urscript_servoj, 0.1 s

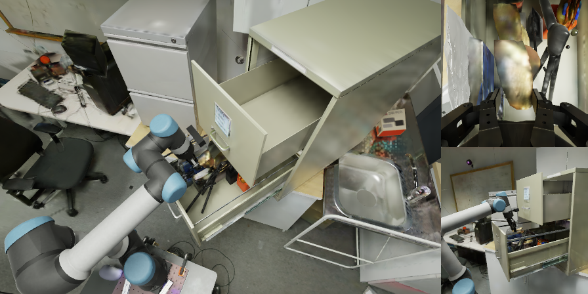R joints -208 -107 93 -91 -95 7, 419 -93 365, 18 -20 -96, -58 -81 5, 42. Camera 20 -354 1150, 53 20 -82, 35 -94 0
servoj([-3.6297, -1.8724, 1.6279, -1.5835, -1.6552, 0.1159])
rq_move(130)

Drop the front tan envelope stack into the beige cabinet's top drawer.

servoj([-3.6292, -1.8760, 1.6215, -1.5781, -1.6556, 0.1161])
rq_move(250)
